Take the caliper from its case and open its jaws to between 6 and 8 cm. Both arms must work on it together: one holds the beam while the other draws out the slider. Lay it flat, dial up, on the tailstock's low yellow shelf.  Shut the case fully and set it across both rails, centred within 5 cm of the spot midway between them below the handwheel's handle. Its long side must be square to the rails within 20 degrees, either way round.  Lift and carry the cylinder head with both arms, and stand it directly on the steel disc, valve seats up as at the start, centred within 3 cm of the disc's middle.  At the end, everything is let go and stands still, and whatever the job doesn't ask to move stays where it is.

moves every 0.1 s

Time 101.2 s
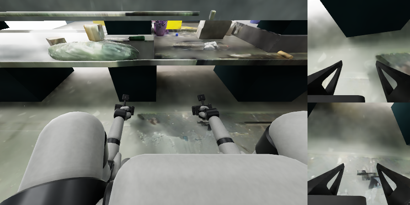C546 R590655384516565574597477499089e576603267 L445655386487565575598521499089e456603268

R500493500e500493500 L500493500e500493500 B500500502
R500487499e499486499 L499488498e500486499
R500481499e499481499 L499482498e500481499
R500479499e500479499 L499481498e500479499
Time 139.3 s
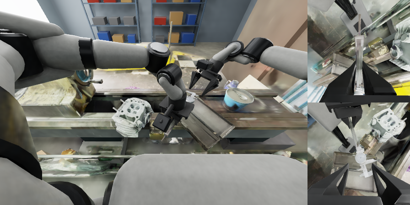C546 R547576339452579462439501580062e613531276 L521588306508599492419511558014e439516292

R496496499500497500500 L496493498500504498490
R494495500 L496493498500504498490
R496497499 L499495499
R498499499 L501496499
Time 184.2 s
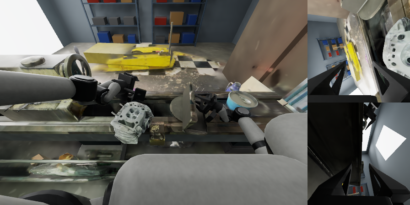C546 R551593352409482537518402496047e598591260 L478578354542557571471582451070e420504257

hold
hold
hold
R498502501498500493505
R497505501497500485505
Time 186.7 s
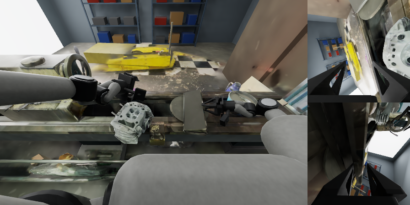C546 R569608349417542536458410508036e612575256 L478578354542557571471582451070e420504257

R511496498
R509497498
R508496498
R509496497
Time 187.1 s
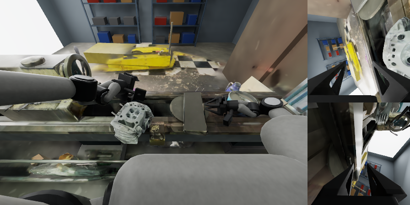C546 R572607348417543536457410508036e614573256 L478578354542557571471582451070e420504257

R509497497
R507497497
R504499498
R502499498
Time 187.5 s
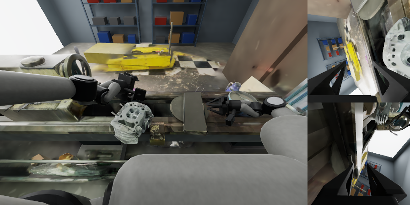C546 R573607348417543536457410508036e614573256 L478578354542557571471582451070e420504257

R502499498
R501499499
hold
hold
hold
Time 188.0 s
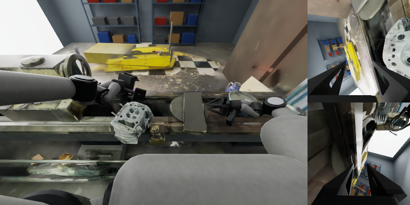C546 R574606348417542536458410508036e614573255 L478578354542557571471582451070e420504257

hold
R503499506503506504500
R506498511505512509500
R506499513506515511500
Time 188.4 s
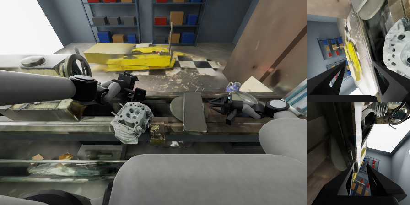C546 R577606351419536547463407508036e613576253 L478578354542557571471582451070e420504257

R502500512506515512500
R504496513506515513506
R506494513506515514506
R506494512505515513506e477527489
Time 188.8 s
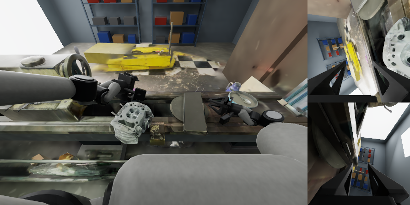C546 R580605356426519565480402506041e607585247 L478578354542557571471582451070e420504257

R506494512504515513500e475527489
R507495511501515514500
R508494509499515514500
R510493507497515513506
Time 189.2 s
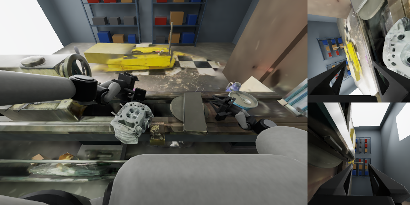C546 R583603360439505579500400507044e600593242 L478578354542557571471582451070e420504257

R509494506495514513506
R509496503492513513506
R509495501491512512500
R509495499489511512505
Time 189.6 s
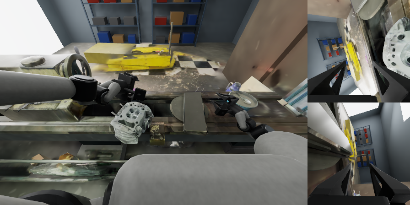C546 R587600362454505588518403515051e595596236 L478578354542557571471582451070e420504257

R508497498488510513500
R507498497487508513506
R507499497486507513500
R507498496487506514506
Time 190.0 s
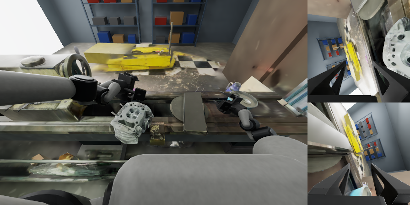C546 R591599361463514592537412529057e592598231 L478578354542557571471582451070e420504257

R506498496487505514500
R507500496487505515506
R507499496488504515500
R508499495489503516507
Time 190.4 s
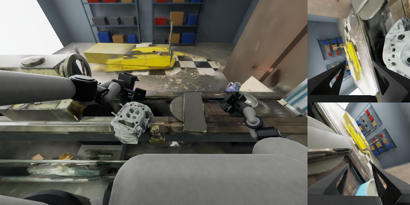C546 R594598360465522591556427539064e590599229 L478578354542557571471582451070e420504257

R509498494489503517505
R511496492488503516508
R511494490488502516506
R513492487488502515508
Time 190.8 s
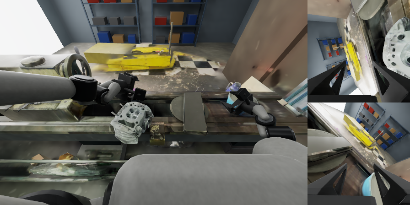C546 R600597357464530588572449546073e589599229 L478578354542557571471582451070e420504257

R514492485487503515506
R515491484487503515508
R513493485488502514506
R507494491493501509500e506495500
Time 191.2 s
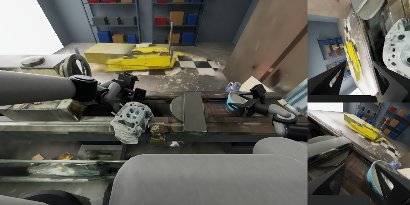C546 R608595350463538585582471549081e590598228 L478578354542557571471582451070e420504257

R504495493494500509505e507495501
R506499492493500510505
R509499492493501509500
R503497496496500506500
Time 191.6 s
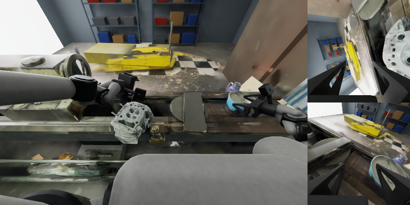C546 R611595348461540583586484549086e592597229 L478578354542557571471582451070e420504257

R500497497497499506500
R502498496496499507500
R504499495495500507500
R503497495496499507500
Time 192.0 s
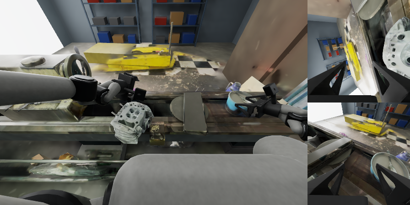C546 R613595346458542581587494549086e593596230 L478578354542557571471582451070e420504257

R502497495496499507500
R501498497497499505500e507494500
R498498499499499503500e506495499
R498498500
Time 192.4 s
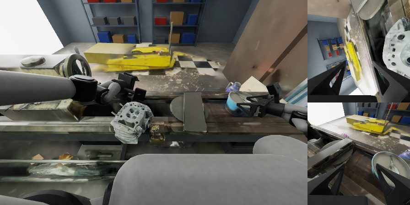C546 R613594345455542579587499550086e595595230 L478578354542557571471582451070e420504257

R499500499
R498500499
hold
hold
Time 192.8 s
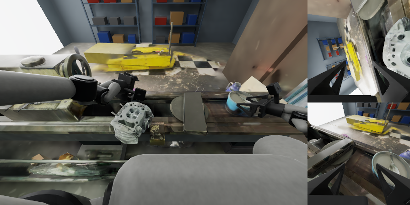C546 R613594345455542579587500549086e595595230 L478578354542557571471582451070e420504257

hold
B496501500
B491501500
B486502500
B483502500
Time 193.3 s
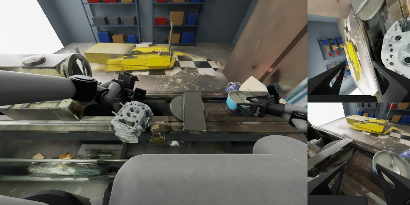C546 R613594344455542579587500549086e595595229 L478578353542557571471582451070e420504256

B481503500
B481502500
B481502500
B481502500
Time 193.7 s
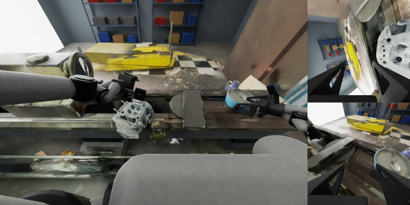C546 R613596344455542579587500549086e594596229 L478579353542557570471582451070e419506256

B482503500
B482503500
B482503500
B481502500
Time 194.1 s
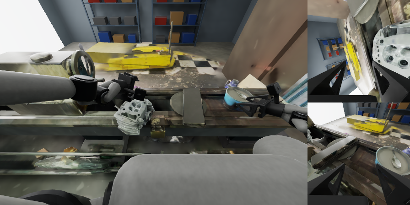C547 R612598344455542579587500549086e593599230 L477582353542557571471582451070e419508256

B481502500
B481502500
B481502500
B482502500
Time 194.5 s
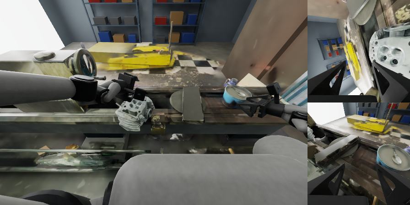C547 R614598343454542579587500550086e597599228 L479582350541557571471582450070e421508253

B482502500
B482503500
B481503500
B481503500
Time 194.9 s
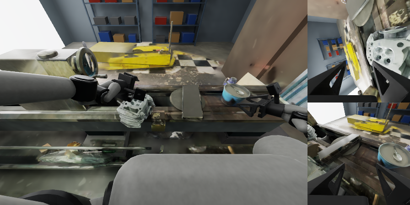C545 R610597344455542579587500549086e591598229 L474580352542557571471582451070e416507255

B481502500
B481502500
B481502500
B481502500
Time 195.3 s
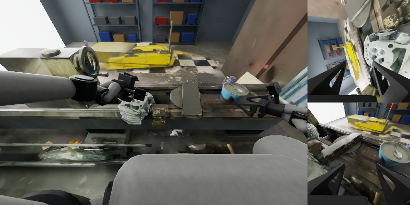C546 R614596345454542579587500550086e597596230 L479579352541557571471582450070e422506255

B482502500
B482503500
B482503500
B481503500
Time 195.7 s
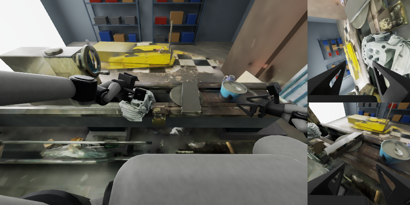C546 R614598344454542579587500550086e596598229 L479581352541557571471582450070e421508254

B481502500
B481502500
B481502500
B482502500
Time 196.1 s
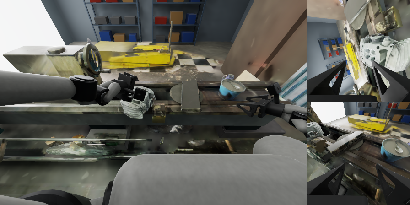C546 R612597342455542579587500549086e593598227 L476580351542557571471582451070e418507254

B482503500
B482503500
B481503500
B481502500
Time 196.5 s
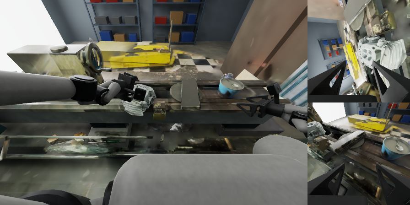C546 R614597343455542579587500550086e596598228 L478580351541557571471582451070e421507254

B481502500
B481502500
B481502500
B481502500
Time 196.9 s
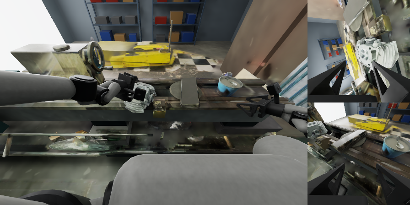C546 R613597343455542579587500549086e595598228 L478581352542557571471582451070e420507255

B482502500
B482503500
B482503500
B486502500
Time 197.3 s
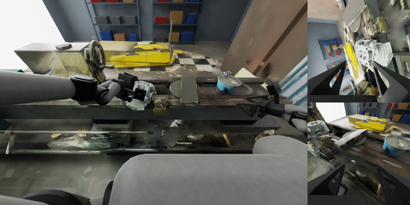C546 R614598340455542579587500550086e596599225 L479582348542557571471582451070e421508251

B491501500
hold
hold
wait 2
L515504500502502502500
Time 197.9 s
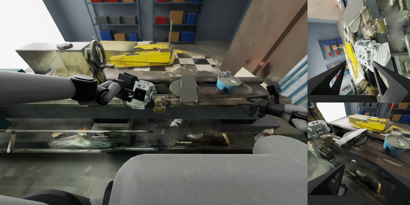C546 R613597346454542578586500550086e596598231 L477580353540557572471582451070e421507256

L529509501503504503500
L541512499503506503500
L530510497501505502500
L528511498503504501500
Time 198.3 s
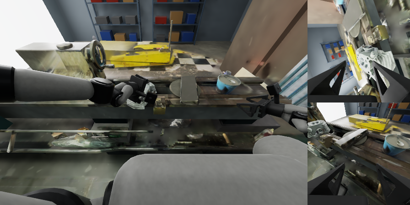C546 R613597346454542578586500550086e596598231 L489583354541556572465583456070e423509265

L530513501506504502500
L539519499506506502500
L528513498504504501500e503519522
L525513499505502500500e503523521
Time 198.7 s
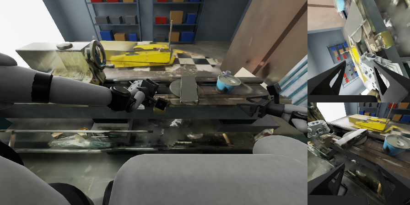C546 R613597346454542578586500550086e596598231 L500588355544551574461585465070e426515276

L526515503506500501500
L537519501506502500500
L528512501505502500500
L524513501504500499500e508529519
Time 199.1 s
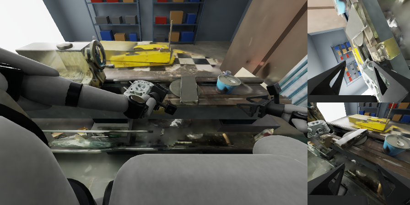C546 R613597346454542578586500550086e596598231 L512594356544545578460587472070e430525286

L527514504505497498500e511538521
L534521502503497497500
L527516499
L526511502504498497500
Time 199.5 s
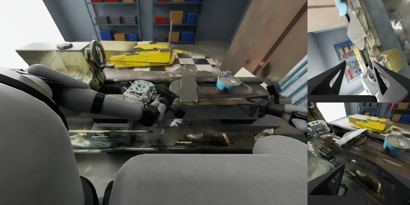C546 R613597346454542578586500550086e596598231 L522600357542540581463589475070e436539293

L527512505506495495500e519545512
L536517500505496493500e524556511
L526516496502497495500
L523516499503497495500
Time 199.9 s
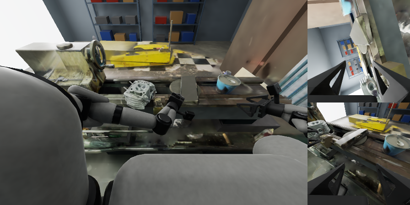C546 R613597346454542578586500550086e596598231 L533605358540531586470593480070e444556297

L527514502507496493500
L535517499508496491500e531556493
L528512495504498493500e520545490
L524515495503496493500
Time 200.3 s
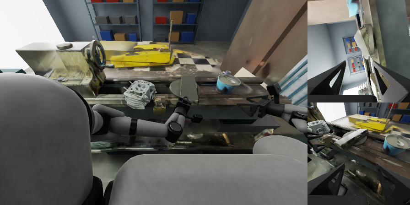C546 R613597346454542578586500550086e596598231 L544610358539518590480597489070e454573295

L526516498505495492500
L532517496506496491500
L527510494504498493500e527535480
L521507496503497494500e523531479
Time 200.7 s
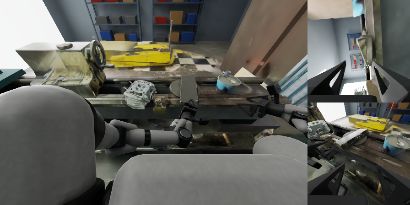C546 R613597346454542578586500550086e596598231 L553614358534506594490599497070e466586290

L517512496501496495500
L518513494500497496500
L516504497502498496500
L513501499502499496500e515517482
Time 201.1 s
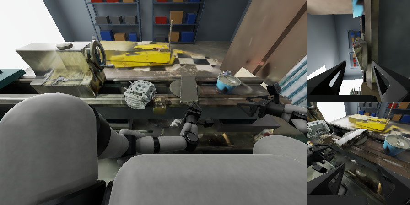C546 R613597346454542578586500550086e596598231 L559618357531502595495600499070e474592284

L509503498501499497500e512517480
L507509495498498498500
L508508496499499498500
L507503500
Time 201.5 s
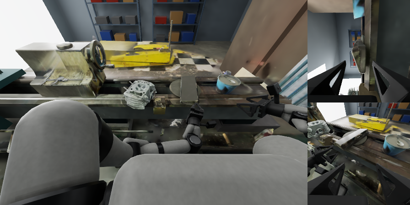C546 R613597346454542578586500550086e596598231 L562620356530502596498600499070e478597279

L507501500502499498500e512511484
L505501499e510512481
L503506497
L502505497
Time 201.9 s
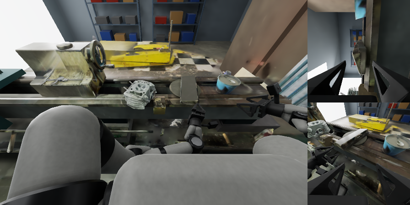C546 R613597346454542578586500550086e596598231 L563620356529499596500600501070e481600275

hold
hold
hold
hold
hold
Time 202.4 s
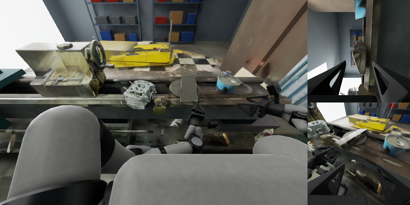C546 R613597346454542578586500550086e596598231 L563620356529499596500600501070e481600275

hold
L501501513
L503501522
L502498518
L505494514e512502496
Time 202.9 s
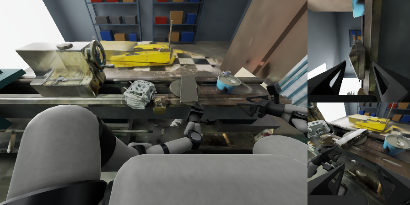C546 R613597346454542578586500550086e596598231 L564621363529500596499600501070e484599277

L505496514e513503494
L504501511
L506502506
L502499506
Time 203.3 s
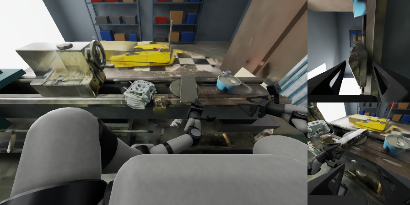C546 R613597346454542578586500550086e596598231 L566621367529500596499600500070e488599276

L501497505501499500491e507502495
L502497506501499500491e508503493
L503500505499499499494
L504500504
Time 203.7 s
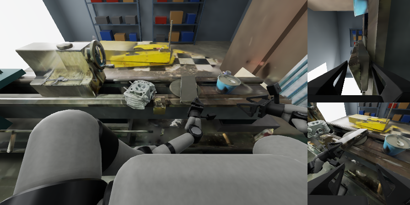C546 R613597346454542578586500550086e596598231 L566620370528499596499600501060e490600275

L502499507
L501499505
L501498501501501500460e503502495
L500498500501500500460e501503494
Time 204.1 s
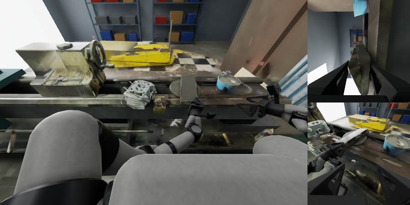C546 R613597346454542578586500550086e596598231 L567620372529499596499600501052e492599276

L499500499499499499460
L500500498500500499460
L499501498500500499460
hold
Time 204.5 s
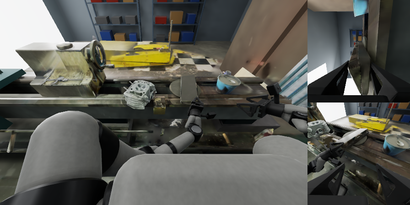C546 R613597346454542578586500550086e596598231 L567620372528499596499600501052e492600275

hold
hold
hold
L498482501
L496466502499500499490
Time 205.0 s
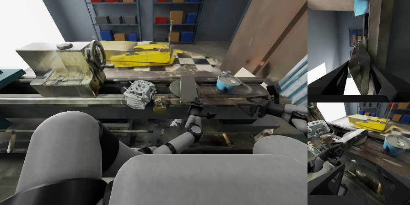C546 R613597346454542578586500550086e596598231 L566619371528502596500600498052e490601274

L484455509497500496490
L471450518497499492490
L461448521497498491490
L458452522495498492490
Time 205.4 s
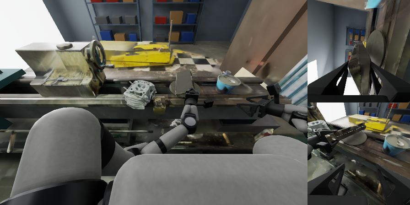C546 R613597346454542578586500550086e596598231 L555603376528508596512599488052e479601275

L457453520495499492490
L457452519495500492490
L456453517495501493490
L456454516496502494490
